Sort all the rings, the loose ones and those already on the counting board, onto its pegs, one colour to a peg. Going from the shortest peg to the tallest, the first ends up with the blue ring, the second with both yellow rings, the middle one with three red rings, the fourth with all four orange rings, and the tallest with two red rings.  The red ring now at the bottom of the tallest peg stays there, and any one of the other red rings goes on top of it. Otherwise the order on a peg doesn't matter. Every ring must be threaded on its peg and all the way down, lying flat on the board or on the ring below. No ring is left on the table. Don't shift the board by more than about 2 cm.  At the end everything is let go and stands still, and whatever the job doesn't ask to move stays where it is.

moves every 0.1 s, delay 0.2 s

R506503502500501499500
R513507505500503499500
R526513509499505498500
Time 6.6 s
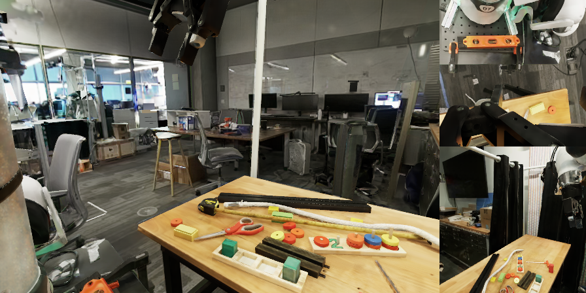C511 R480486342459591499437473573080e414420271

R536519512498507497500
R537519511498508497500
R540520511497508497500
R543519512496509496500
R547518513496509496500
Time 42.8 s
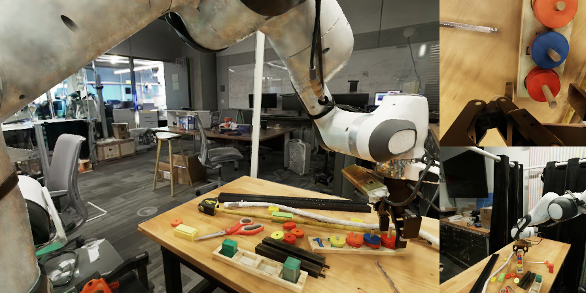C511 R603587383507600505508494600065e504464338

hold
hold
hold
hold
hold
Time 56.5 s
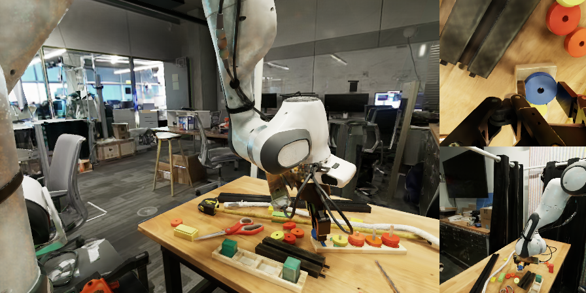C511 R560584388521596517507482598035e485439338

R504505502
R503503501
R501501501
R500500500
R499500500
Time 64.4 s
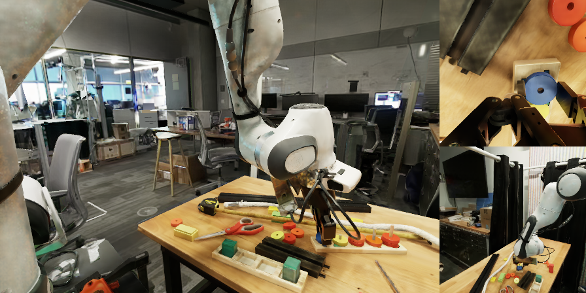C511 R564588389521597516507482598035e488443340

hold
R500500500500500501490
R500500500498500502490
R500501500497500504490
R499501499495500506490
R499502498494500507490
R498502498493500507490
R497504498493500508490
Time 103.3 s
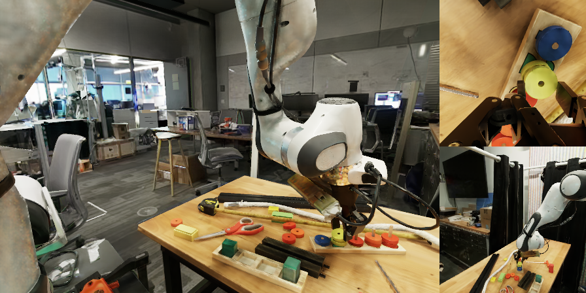C511 R575585388519596520473485595035e495444331

R501500500498500502490
R501500500497500504490
R501501499496500506490
R501502498495501507490
R500503497495501508490
R500503497494501508490
R499505497494502509490
R498506496493502509490
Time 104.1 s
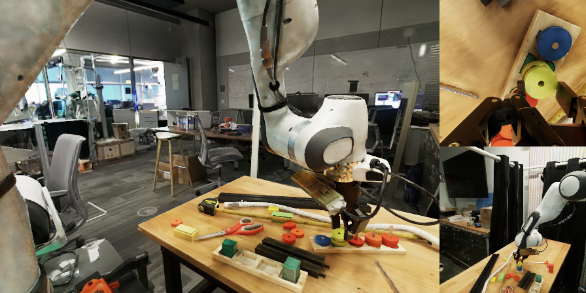C511 R575585388512598516473487595035e495445333

R499505496494502507490
R499505496495502505490
R500504496496502503518
R500503496497502502518
R499502496497502501518
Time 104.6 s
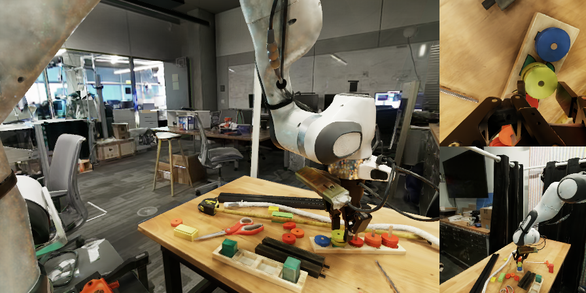C511 R575586388505599513474489596038e496447334

R499501496497503501512
R499501496498502501500
R500500497
hold
hold
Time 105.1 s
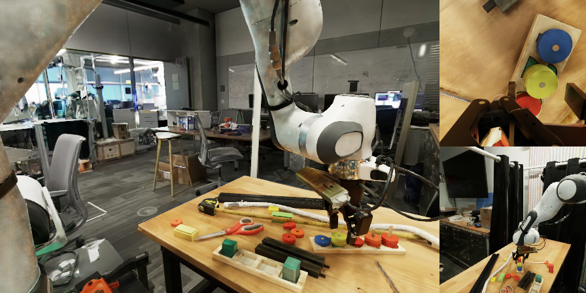C511 R574586388504599511476491597053e496447334

hold
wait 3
R500492500
R500483500
R497472502500500500508
R494462503500500500508
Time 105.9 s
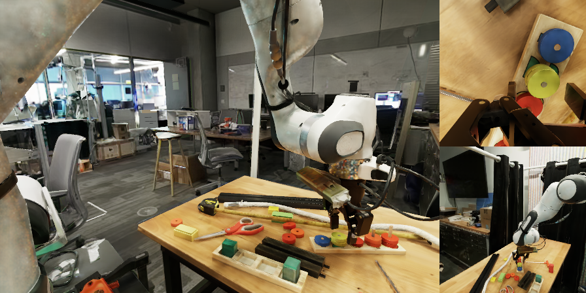C511 R575586388504599510476491597053e495446334

R488463506497492500506
R481470509494484500500
R475480513491478500500
R472489516490475501500
R472493517490473501500
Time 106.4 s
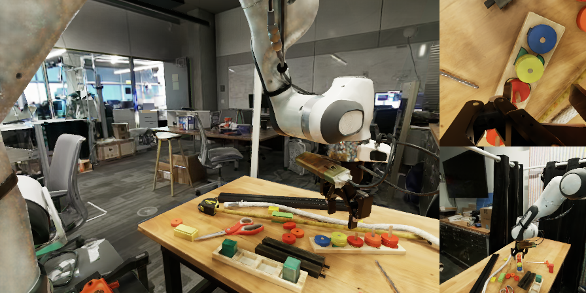C511 R573576391503600506466495594061e492442334

R474494518490472500500
R476494518490472500500
R477494518490472500500
R478494518490472501500
R478495519491471501500
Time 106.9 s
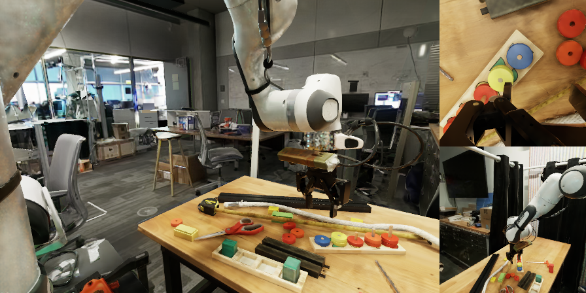C511 R563575398503600493438507578061e488442338

R478496520491471501500
R478498521491471501500
R477499522490471501500
R476500524490471502500
R476500524491471502500
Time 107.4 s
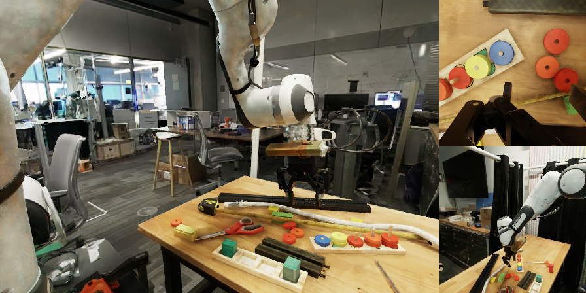C511 R554573404507598481416516552061e483442343

R478501524491472502500
R484501518494479502500
R488506514495482502500
R491510511495484502500
R493510509496487502500
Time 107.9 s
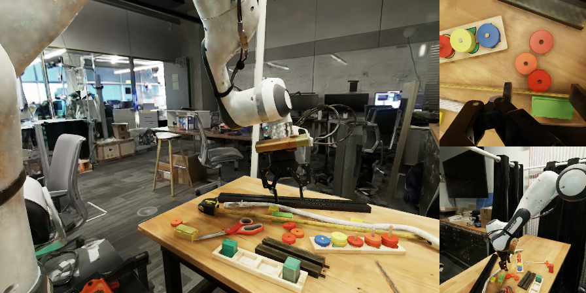C511 R547573411513595473405520523061e480444348

R494512508498491502500
R496511506499494502500
R498511505500495502500
R499511504501496502500
R499511504501496502500
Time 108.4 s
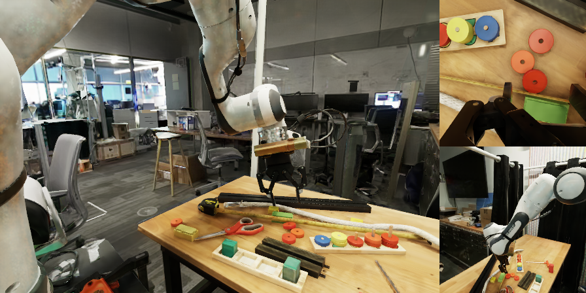C511 R546577411515594470403520516061e480446350

R500511504501496502500
R500508505502496502500
R500506506502496501500
R500504507502496501500
R500503507502496501500
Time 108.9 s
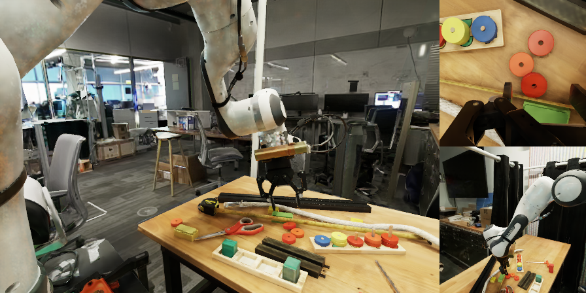C511 R546579410514594469403520516061e481447351

R500503507502496501500
R499503507502496501500
R499503506502497501500
R498502505
R498501503
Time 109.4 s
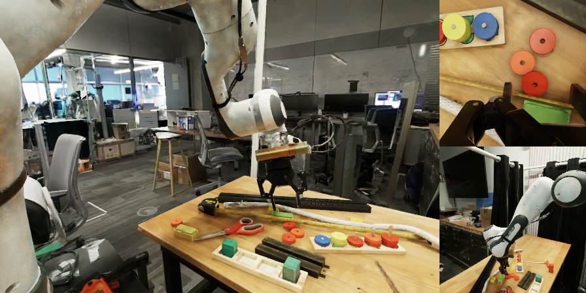C511 R547580411515594470403519513061e481448351

R498500502
R498500501
R498500501
R498500501
R498500501
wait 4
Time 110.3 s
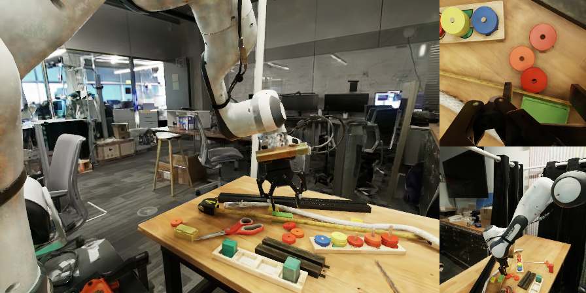C511 R546580412515595471403519513061e481448351

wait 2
R501506498501500499500
R502513496503499498500
R503519495503499498500
R504521491503500497500
R504517490502500497500
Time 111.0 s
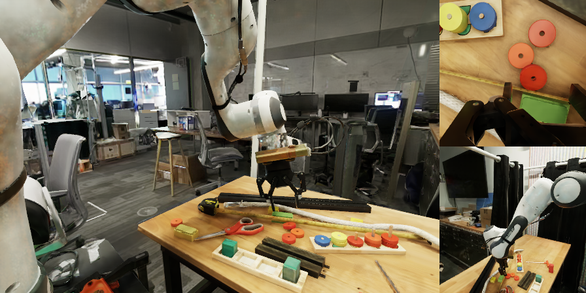C511 R547582413515595474403519513061e482449351

R504513491
R503509491
R503508492
R503508492
R503509491
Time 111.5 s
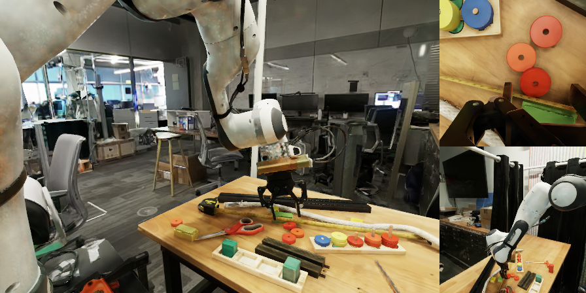C511 R547588412515596476403519513061e483451352

R504509491
R503506492
R503504493
R503501494499500498494
R503500494499500498494
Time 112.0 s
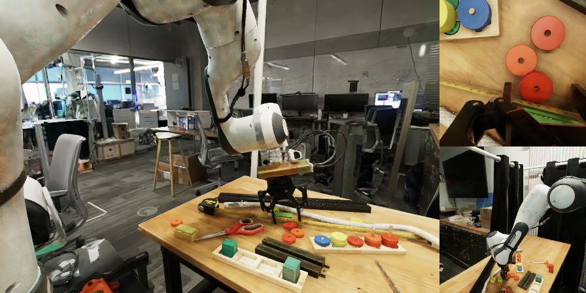C511 R547591411515596476403519513061e483452352

R503500494
R503500494
R503500494
R501500495
R500500497
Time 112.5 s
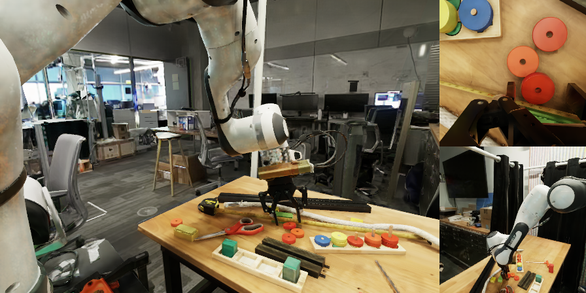C511 R548591410516596475403520512055e484452352

hold
hold
hold
R499498500500500500494
R499498500500500500494
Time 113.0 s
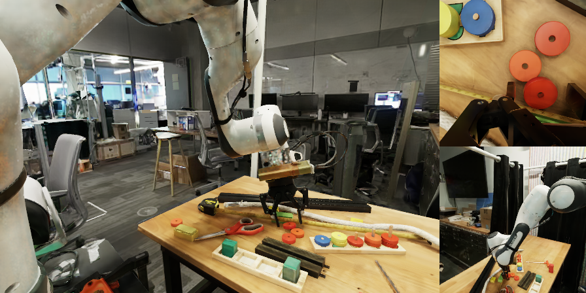C511 R548591410517595475403520513055e484452352

R499498500
R499498500
R499498500
R499498500
hold
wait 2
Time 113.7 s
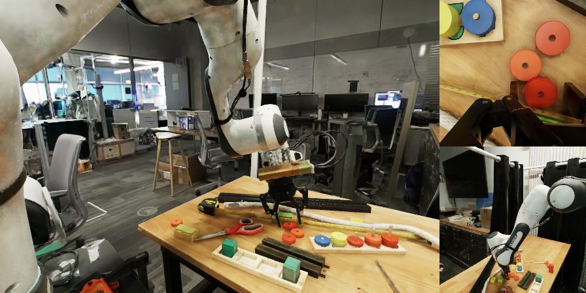C511 R548591410517595475403521513049e484452352

hold
R499500500500500500460
R500500500500500500460
R500500500500500500460
R500500500500500500462
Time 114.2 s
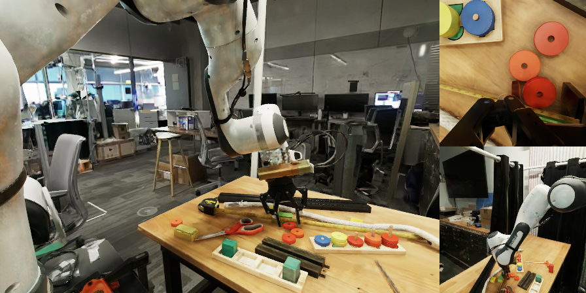C511 R548590410517595475403520513037e484452352

R500501500500500500464
R500501500500500500464
R500500500500500500464
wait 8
R498496497
R496492494
R496480494501501500490
R496469494501502499490
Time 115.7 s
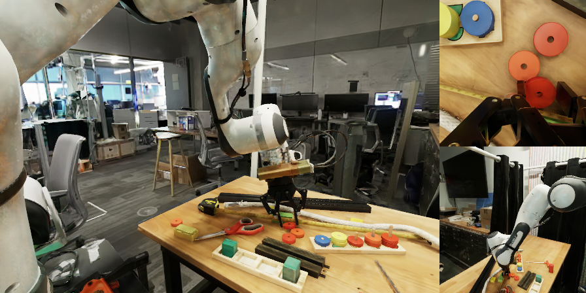C511 R548590409517595475403520513035e483450351

R499463494505509499490
R500462493508516499490
R503467490511522499490
R506472489513524500490
R511480486514525500490
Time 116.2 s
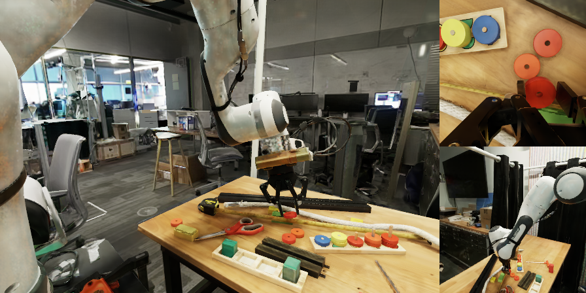C511 R549578408517596480407522528035e481443346

R515485484514526500490
R520491481514526499490
R524495480514526499490
R526498479514526499490
R527499479514526499490
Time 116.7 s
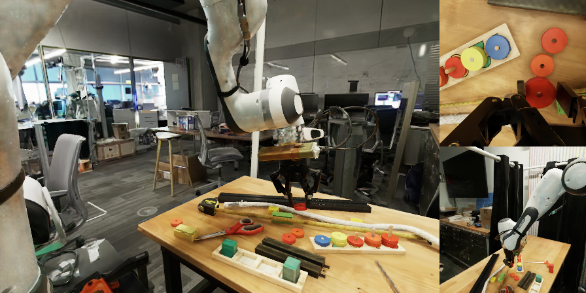C511 R555573402515598490419518556035e481438340

R528499479514525499490
R529499479514525499490
R529499479514525499490
R530498479514526499490
R530498480513526499490
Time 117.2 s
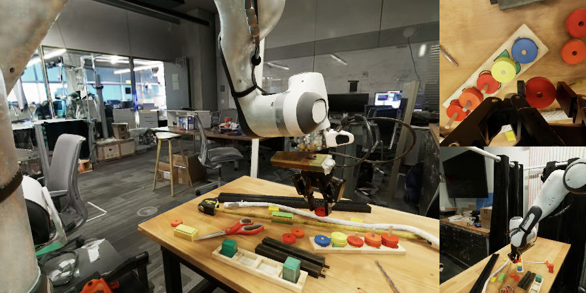C511 R566573394516599502441508581035e485437335

R528498482513524499490
R521499487510518499490
R517504490509515500490
R514508494508513500490
R513510496507512500490
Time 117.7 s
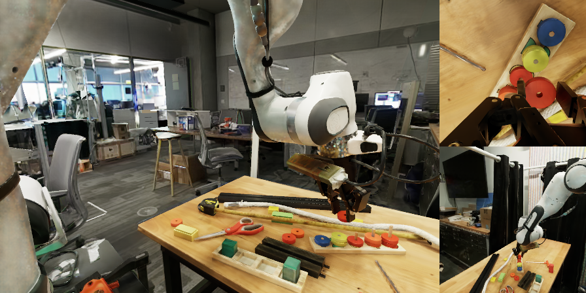C511 R576572387521597511465497594035e488437332

R511510497506510500490
R508512500504506500490
R507513501503504501490
R506514502502502501490
R506515502
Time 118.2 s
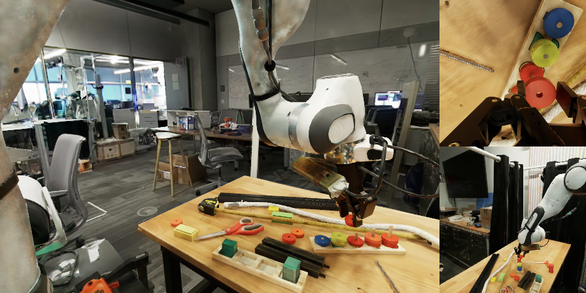C511 R578574385522597513474492596035e489438331

R507515503
R508513503
R508510504
R509508504
R509506504
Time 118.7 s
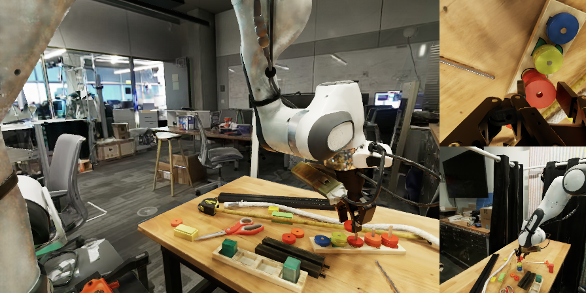C511 R577577384522597513475492596035e491440331

R509505504
R509505505
R508505504
R507505503
R504503502
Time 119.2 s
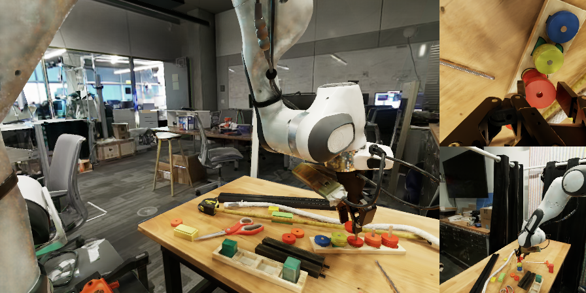C511 R578578385522597514477491597035e491440332

R502501501
hold
hold
R498498499
R498499499
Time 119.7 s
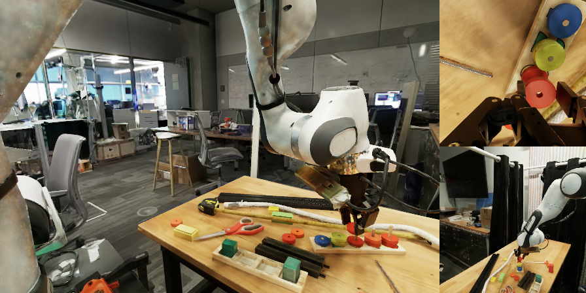C511 R580579385522596515476491597035e493442332

R498499499
R498499499
R498499499
R498499499
R498499499
R501500500
R503502502
R503503502
R504504502
R504505503
R505506503
R505506503
R505505503
R504505503
R504504503
R504504502
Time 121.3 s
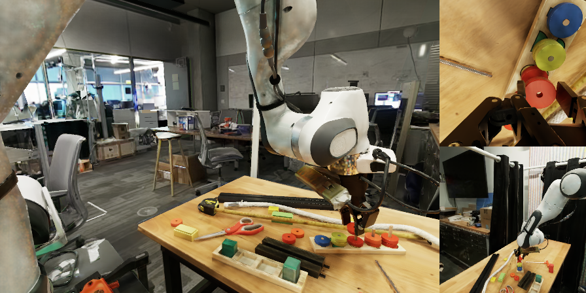C511 R580580386522596515476491597035e493443333

R503504502
R502503501
hold
R500501500
hold
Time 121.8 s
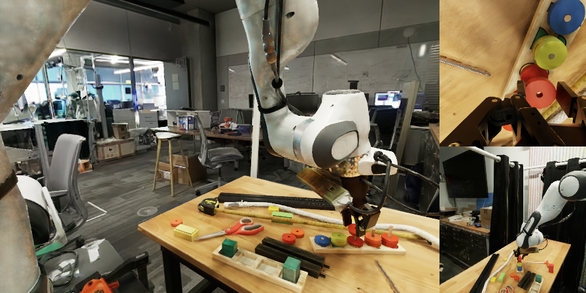C511 R581581386522596515476491597035e494444333

R499501499
R500501500
R500502500
R500502500
R500503500
R500503500
R500503500
R500503500
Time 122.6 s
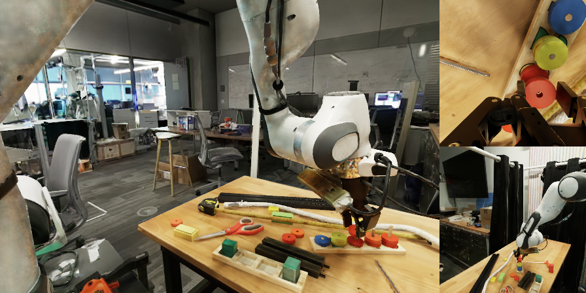C511 R582582387522596515476491597035e494445333

R500502500
hold
hold
hold
hold
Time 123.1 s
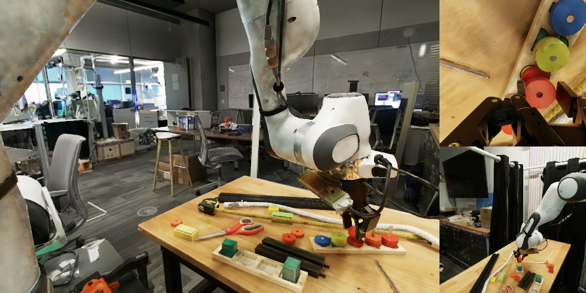C511 R582583387522597515476491597035e495446334

R500501500
R501502500499500501490
R501503499499500502490
R500504498498500503490
R500505497496500506490
R500507497494500509490
R501508496493500511490
R502508496492501511490
R503507496494501508490
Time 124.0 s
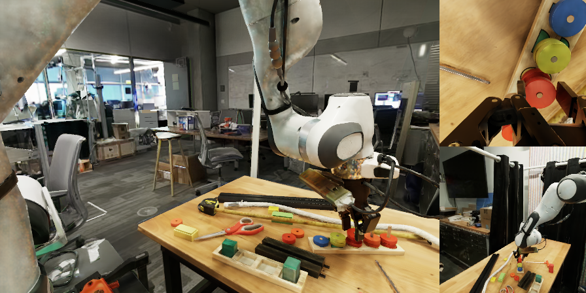C511 R581584386513599510476493597035e496447334

R504506497496501504490
R504504497497501501490
R503503497
R502501497498501500518
R502500497498501500518
